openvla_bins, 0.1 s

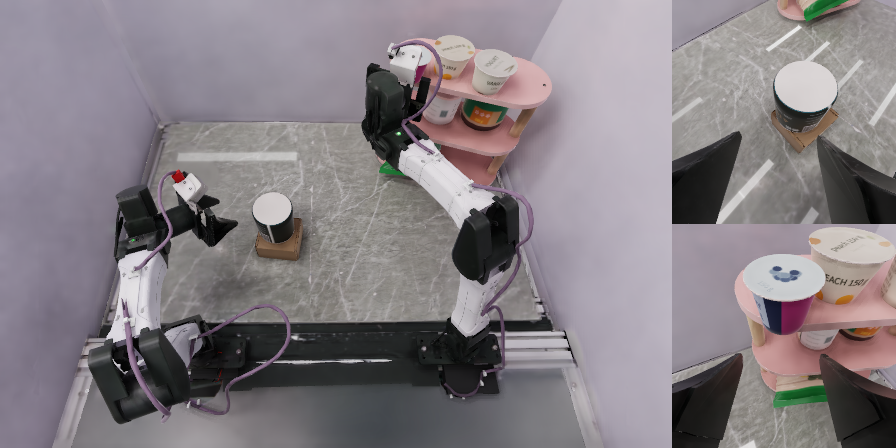R 155 -313 861, 41 -75 51, 91 35 -22, 83. L -263 -31 862, 71 -42 57, 68 63 -38, 79. Camera 949, 3 -51 -86

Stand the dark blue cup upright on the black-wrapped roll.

128 128 128 128 128 128 241 128 128 128 128 128 128 234
